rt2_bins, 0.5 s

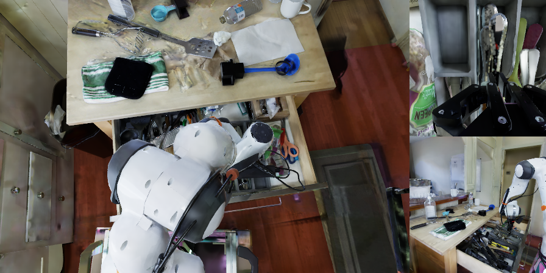R 362 -279 -131, -2 2 -100, -8 100 2, 13. Camera 123 -124 933, 31 0 -95, 2 -100 0

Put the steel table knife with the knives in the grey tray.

0 128 128 120 127 129 129 255
